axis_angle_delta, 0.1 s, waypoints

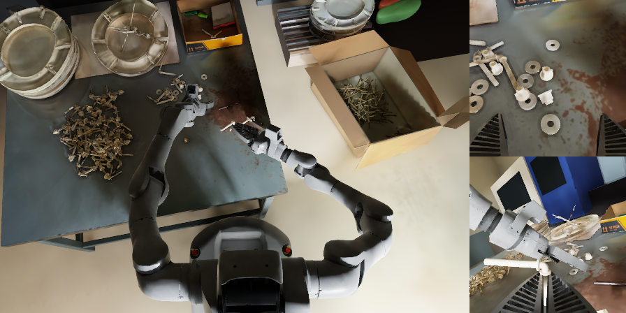R 598 27 137, 57 81 -12, 73 -57 -37, 5. L 765 187 37, 58 -6 -81, -9 -100 1, 119. Camera 4 30 1389, 34 0 -94, -2 -100 0

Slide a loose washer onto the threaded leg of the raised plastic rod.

right position: 0.7 0.3 -0.8; rotation: 0.46 0.89 -0.03 12.8; gripper: 0.0
left position: 0.0 0.0 0.0; rotation: -0.89 0.43 -0.18 0.8; gripper: 12.0
